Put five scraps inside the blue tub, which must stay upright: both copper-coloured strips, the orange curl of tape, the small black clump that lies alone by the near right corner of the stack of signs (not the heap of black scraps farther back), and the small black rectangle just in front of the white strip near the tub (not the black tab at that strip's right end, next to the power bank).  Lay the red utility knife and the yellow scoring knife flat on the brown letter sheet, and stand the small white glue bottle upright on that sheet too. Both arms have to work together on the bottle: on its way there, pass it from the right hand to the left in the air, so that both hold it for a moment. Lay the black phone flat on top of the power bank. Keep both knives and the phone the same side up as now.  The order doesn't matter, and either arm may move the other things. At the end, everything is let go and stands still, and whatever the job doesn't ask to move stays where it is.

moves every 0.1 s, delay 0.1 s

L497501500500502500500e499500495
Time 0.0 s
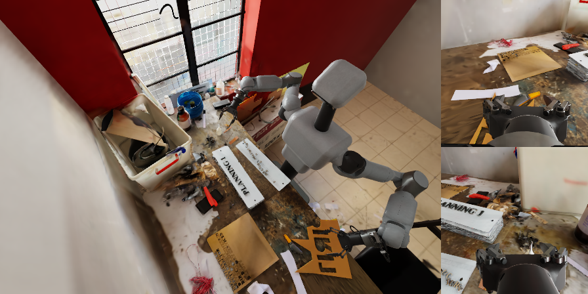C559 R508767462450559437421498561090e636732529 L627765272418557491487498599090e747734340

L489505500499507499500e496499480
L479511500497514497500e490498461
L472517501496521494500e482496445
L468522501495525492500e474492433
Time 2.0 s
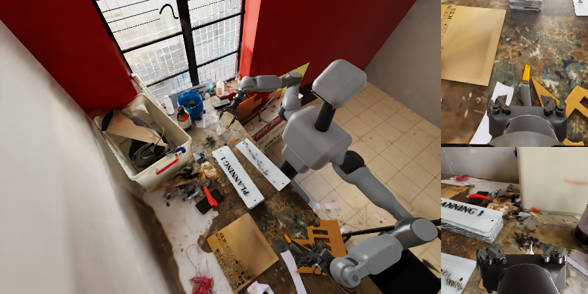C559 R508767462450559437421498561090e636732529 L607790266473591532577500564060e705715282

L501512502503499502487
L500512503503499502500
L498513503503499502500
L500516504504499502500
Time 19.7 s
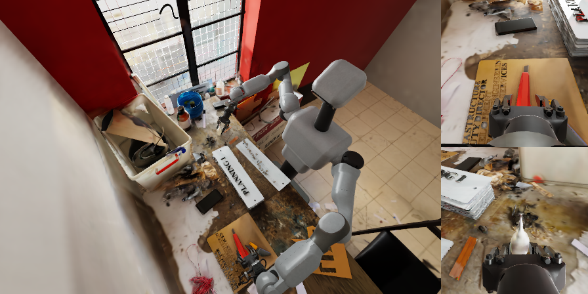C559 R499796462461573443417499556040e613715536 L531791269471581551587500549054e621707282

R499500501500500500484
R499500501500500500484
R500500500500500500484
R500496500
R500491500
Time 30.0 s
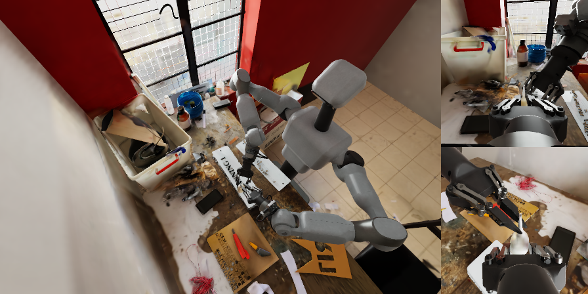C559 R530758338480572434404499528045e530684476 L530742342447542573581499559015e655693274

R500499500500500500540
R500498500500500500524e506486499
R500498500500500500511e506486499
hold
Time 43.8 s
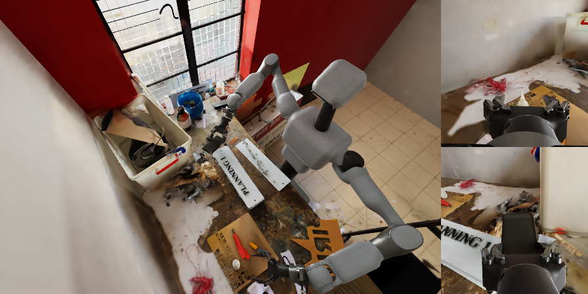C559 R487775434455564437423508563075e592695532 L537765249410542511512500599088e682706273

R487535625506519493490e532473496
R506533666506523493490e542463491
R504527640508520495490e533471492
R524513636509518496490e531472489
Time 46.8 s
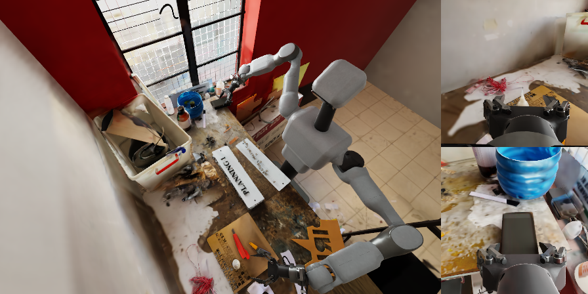C559 R504791539443579477462499592088e616675526 L537765249410542511512500599088e682706273

R505486501
R505486502
R505486502
R505485502
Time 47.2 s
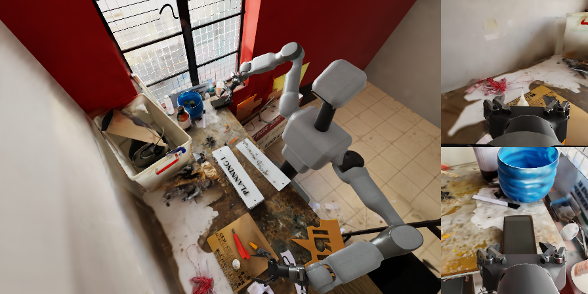C559 R505786539442578477462499592088e618673524 L537765249410542511512500599088e682706273

R504490501
R503496500
R502500498
R501500498
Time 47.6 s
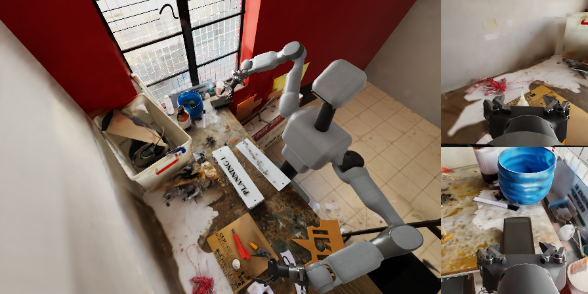C559 R506782540442578477462499592088e620671523 L537765249410542511512500599088e682706273

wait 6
R496499499e498500500
R486496497500502502500e495499500
R471492494500506504500e490498500
R461491488500508505500e485497500
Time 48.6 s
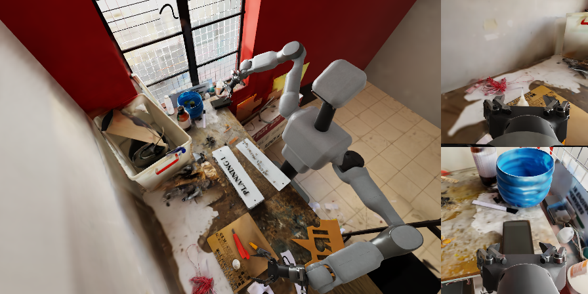C559 R501780539439577480467498594088e617670523 L537765249410542511512500599088e682706273

R456490482499510505500e481497500
R456493479498512504500e477497500
R459497475498512502500e475497500
R466504472498513499500e473498499
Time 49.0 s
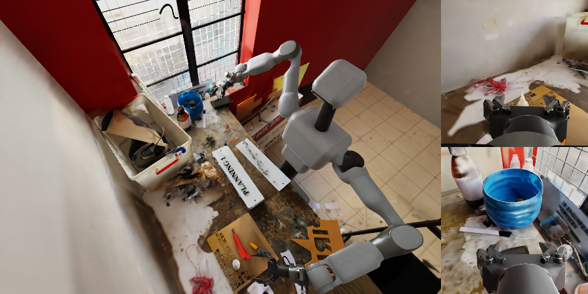C559 R485776534432573489483498598088e611669523 L537765249410542511512500599088e682706273

R475510469497513497500e473499499
R485516466497512494500e473500499
R494520466498511492500e475501499
R502521467498510491500e477502499
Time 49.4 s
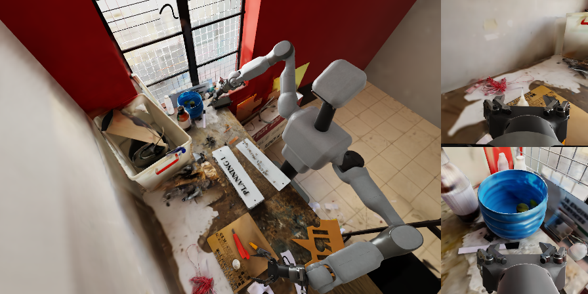C559 R476780524435576501504502600088e601669522 L537765249410542511512500599088e682706273

R509522469498508491500e480502499
R511520473499506491500e483502499
R511516480500504493500e487502499
R506509487500501496500e492501499
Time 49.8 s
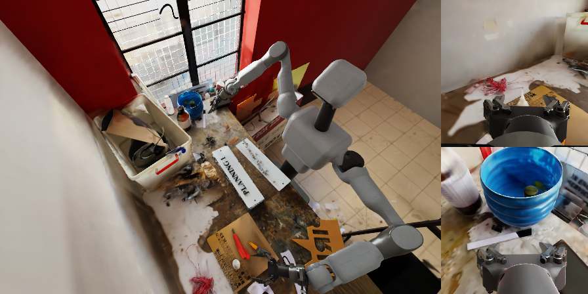C559 R480788514446584507516503599088e594669522 L537765249410542511512500599088e682706273

R503504494e496501500
hold
hold
hold
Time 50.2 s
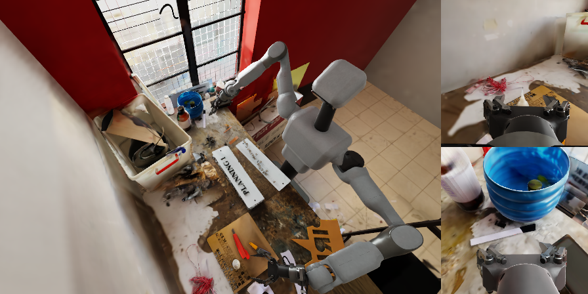C559 R481789511448585507517502599088e592669521 L537765249410542511512500599088e682706273

hold
R496500500500501500500e497502501
R486497499501503501500e490505501
R474494496503506502500e480510501
R466493491503509503500e472515502
R465495485501511502500e468521502
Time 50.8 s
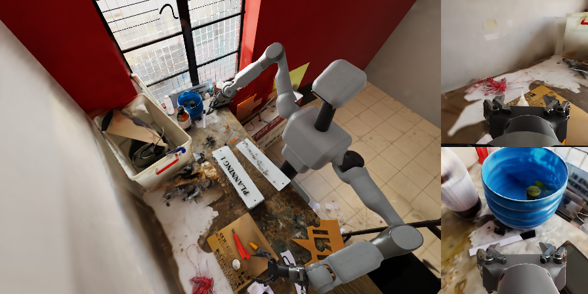C559 R473787511447583515526499597088e585673522 L537765249410542511512500599088e682706273

R469498482500513500500e465525501
R476501479498514499500e466528501
R485506477496514497500e469530500
R495509478495514495500e472530500
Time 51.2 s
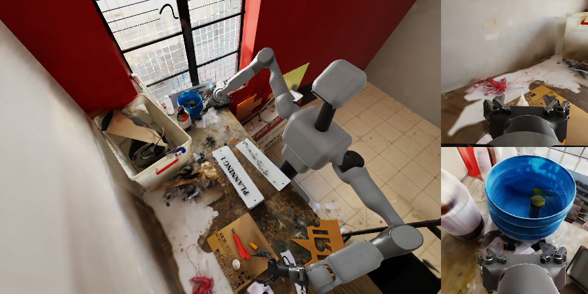C559 R464787505453585525545499589088e573683522 L537765249410542511512500599088e682706273

R501510480495513494500e477528499
R504509484496510494500e483523499
R503506490497506496500e490515499
R500503495499503499500e496506500
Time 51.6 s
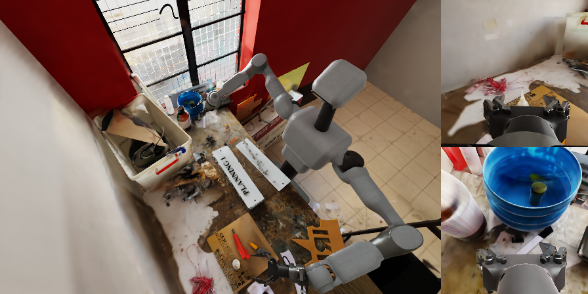C559 R466790499464590526558499582088e566691522 L537765249410542511512500599088e682706273

hold
hold
hold
hold
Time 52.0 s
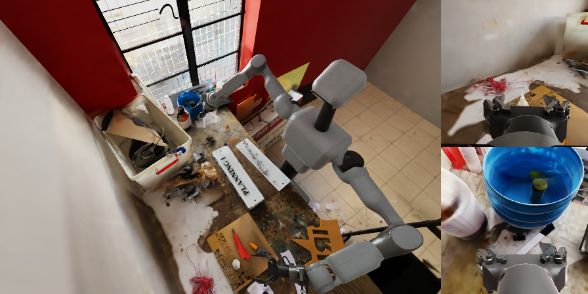C559 R466790498464590526559499581088e565692522 L537765249410542511512500599088e682706273

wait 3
R498505503500499500460
R496511504500499500460
R497514504500499499463
R497515503499499499482e499519504
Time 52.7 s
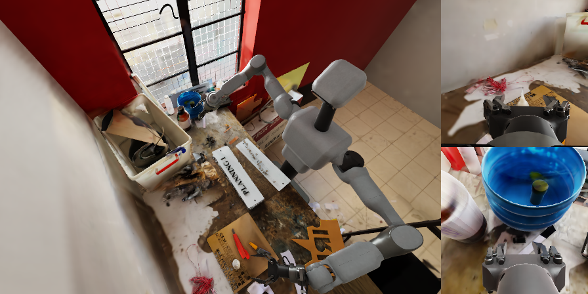C559 R464792499464589526558500581053e565694522 L537765249410542511512500599088e682706273

R496515504499499500493e499520505
R495513500
R496511500
R496510501
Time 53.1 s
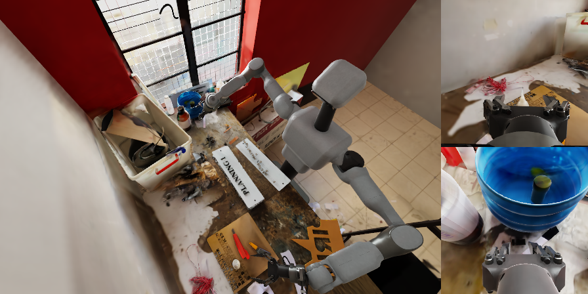C559 R463797501463589526557500582042e564699523 L537765249410542511512500599088e682706273

R498508502
R499507501
R500504500500499499460e500507501
R501502500500499499460e500506501
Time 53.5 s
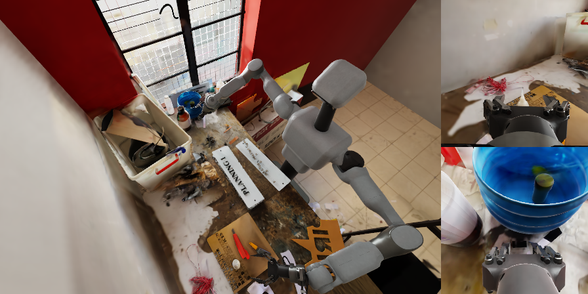C559 R462800502463590526557500582036e563701523 L537765249410542511512500599088e682706273

R500500498500499500470
R500500499500500500470
R501501499500500500470
R502495498
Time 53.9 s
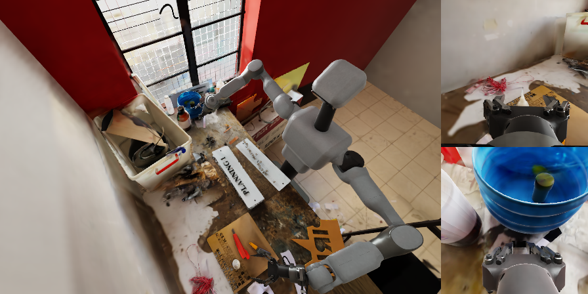C559 R462800502464590526557500582031e564702523 L537765249410542511512500599088e682706273

R503489497
R503484497
R502483497
R502483497
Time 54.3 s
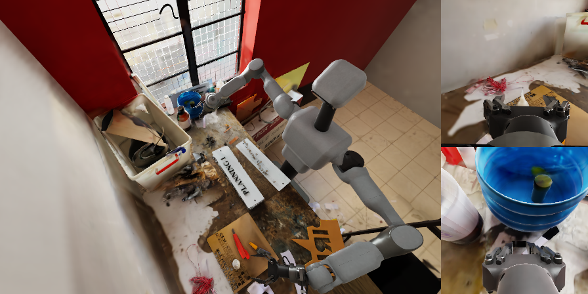C559 R463796501464590526557500582031e565701524 L537765249410542511512500599088e682706273

R502483497e505501503
R502483497e505503503
R501485495
R501492497
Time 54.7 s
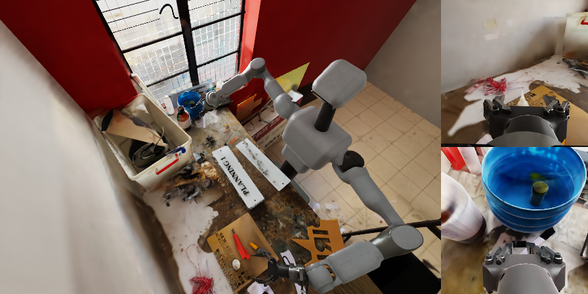C559 R464790500464590526557499582031e566700525 L537765249410542511512500599088e682706273

R500496499
hold
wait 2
R498487498500496502490e505493501
R494458494501489506490e517478504
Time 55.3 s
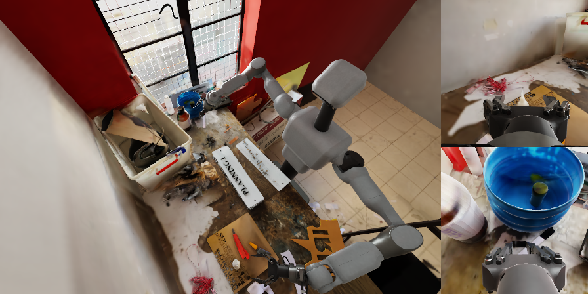C559 R464788498463589524555500584031e569697525 L537765249410542511512500599088e682706273

R494428491503482509490e532463505
R502413489505479511490e544456504
R510420491506481510490e546460502
R513447495505487506490e535473500
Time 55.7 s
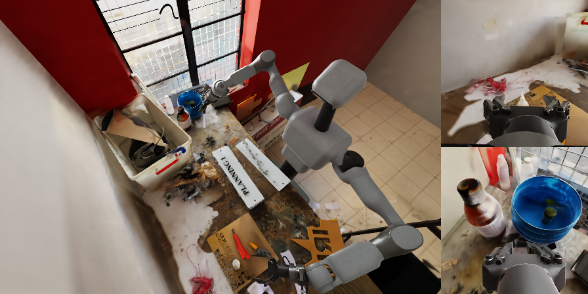C559 R465759493447583515529501596031e580687526 L537765249410542511512500599088e682706273

R507476500503495503490e516488500
R502493502
R500499500
hold
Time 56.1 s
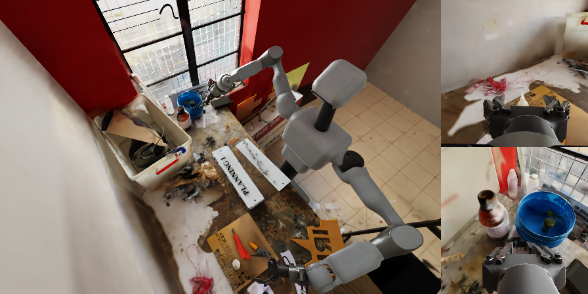C559 R467753493444581515525499597031e587680526 L537765249410542511512500599088e682706273

hold
R499501505500501499490e500496498
R498502516499502498490e503483493
R495500530499503497490e506466484
R494494543500504496490e505452474
R491485547502505497490e501446464
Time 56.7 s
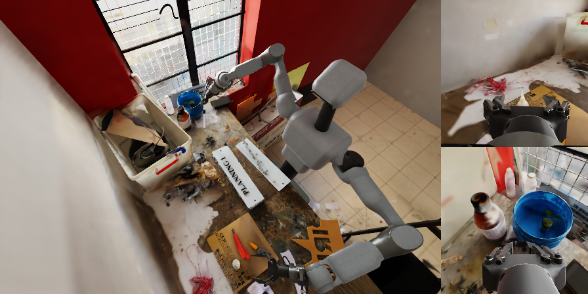C559 R465753498446583513526502597031e587673522 L537765249410542511512500599088e682706273

R487474544503504499490e497446457
R485469533503502500490e493452455
R485469524504502501490e492462459
R490478514504501501490e493477472
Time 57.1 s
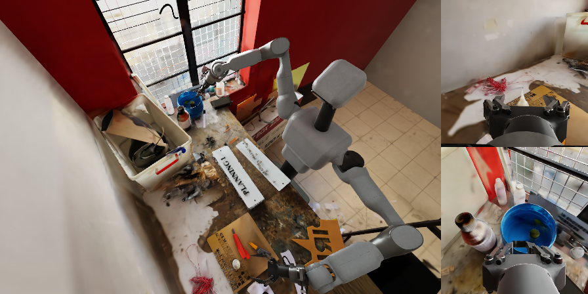C559 R459744510447584514529502596031e587655508 L537765249410542511512500599088e682706273

R496491507e497490487
R500499504
R501501502
hold
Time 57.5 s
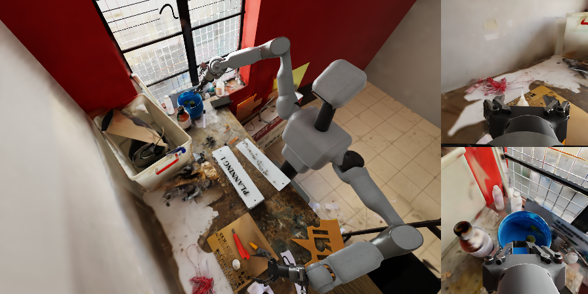C559 R457740513447583517529499596031e584650502 L537765249410542511512500599088e682706273

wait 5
R495503500500499500490e495501500
R484513498500496499490e483505498
R472527497500493498490e467510496
R465542497499490497490e455517494
R466556501499489495490e449524494
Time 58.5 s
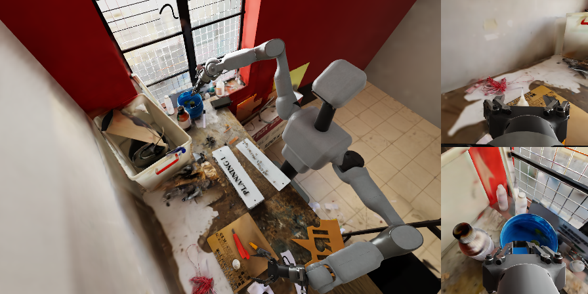C559 R449746512446583512521499598031e576652501 L537765249410542511512500599088e682706273

R473565508500490493490e448530495
R483569512500490491490e452534496
R493564516499492491490e461533498
R500552517499495493490e472528499
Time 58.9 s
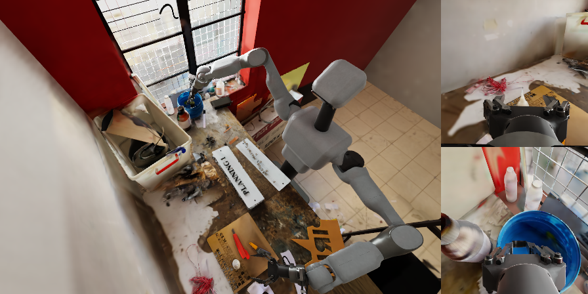C559 R439772515454589502504500600031e558663498 L537765249410542511512500599088e682706273

R502534513500497495490e483519500
R501515506e493509501
R499504501
hold
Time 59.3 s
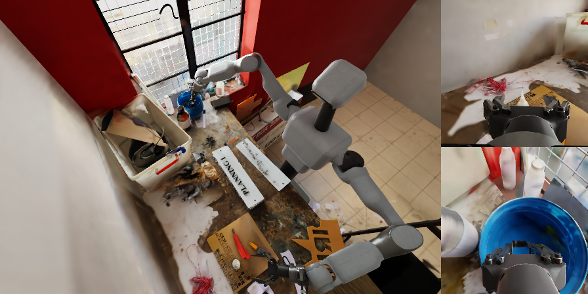C559 R440780518458591501502499600031e552669498 L537765249410542511512500599088e682706273

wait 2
R495502497500498501490e498503500
R484506494500494502490e491511499
R474512491500488503490e482521498
R472520492500484503490e478531499
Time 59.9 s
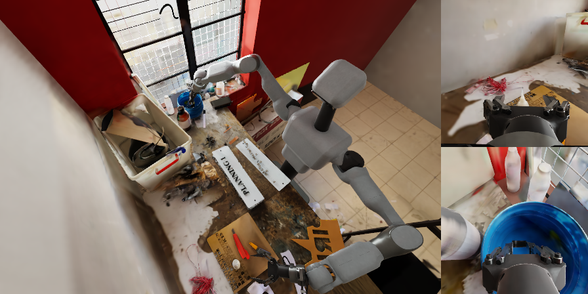C559 R435781516456590498494499600031e549673498 L537765249410542511512500599088e682706273

R478528498500483501490e477538500
R488532506500484498490e480541502
R499531514501487497490e485538504
R506526518501490497490e491530505
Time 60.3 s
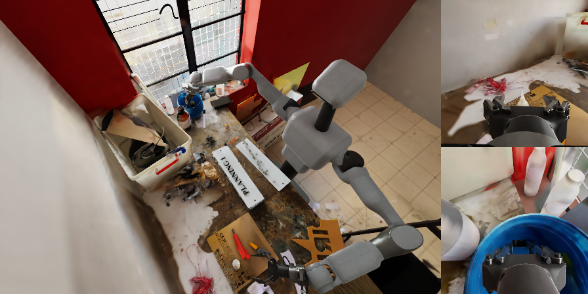C559 R428792515459590487468499595031e541686498 L537765249410542511512500599088e682706273

R507517514501494497490e495520504
R502508508e498509502
R499502501
hold
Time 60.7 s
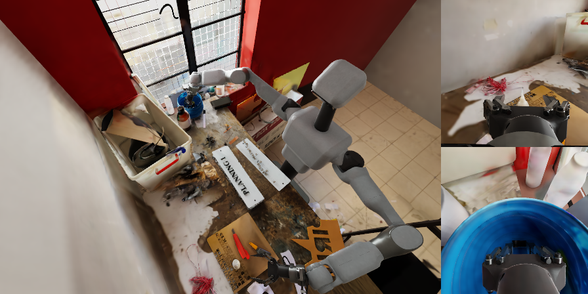C559 R430796519462591485463499593031e539693499 L537765249410542511512500599088e682706273

hold
hold
R500499500500500501515
R500499500500500500515
R500499500500500500513
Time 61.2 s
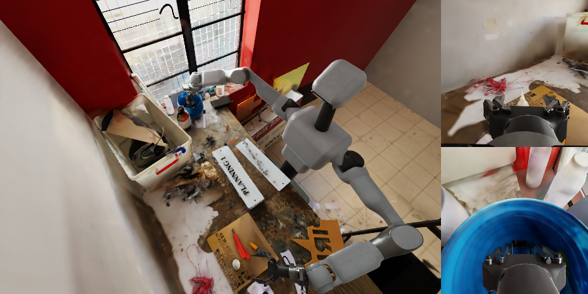C559 R430796518462591485463500593036e539693500 L537765249410542511512500599088e682706273

R500498501
hold
Re497497495
Re497497494
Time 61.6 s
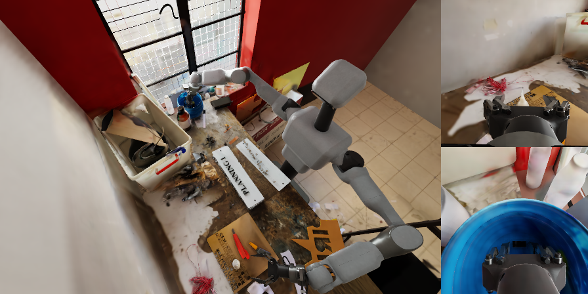C559 R430796518461591485463500593044e540692500 L537765249410542511512500599088e682706273

hold
hold
hold
hold
R500495496499499500500e500497498
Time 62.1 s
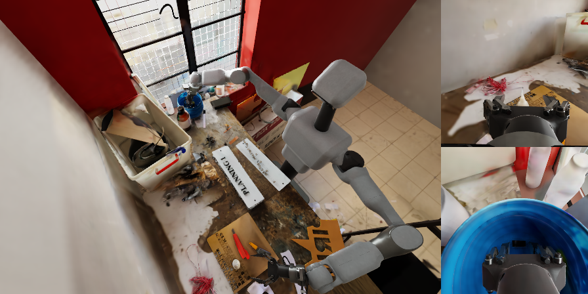C559 R430796519462591485463499593044e539690498 L537765249410542511512500599088e682706273

R502480487500497499500e503486497
R504459479500494499500e508472496
R507438475500493499500e515460495
R514427482502494499500e522454497
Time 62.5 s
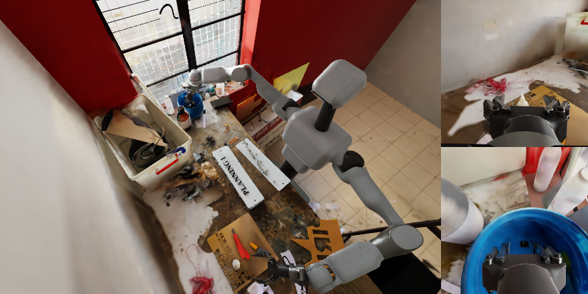C559 R433787513465592483458501591044e542685498 L537765249410542511512500599088e682706273

R520423490502495500500e530453500
R524428499501497500500e533458503
R523442506e530468504
R516462506e522479503
